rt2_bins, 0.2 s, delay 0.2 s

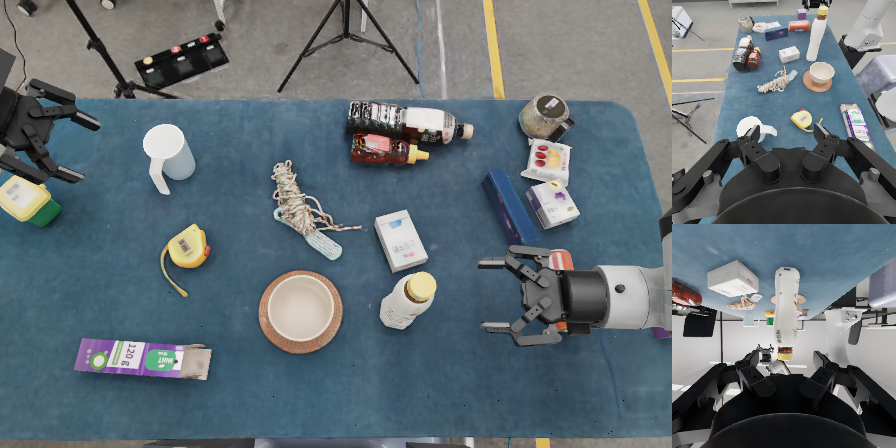R 315 -220 186, 2 98 -20, -100 2 1, 85. L 494 395 247, -2 -64 -77, -100 2 1, 84. Camera 160 0 844, 36 1 -93, 5 -100 1

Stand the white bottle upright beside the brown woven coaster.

1 128 128 128 128 128 128 0 128 128 128 128 128 128 0
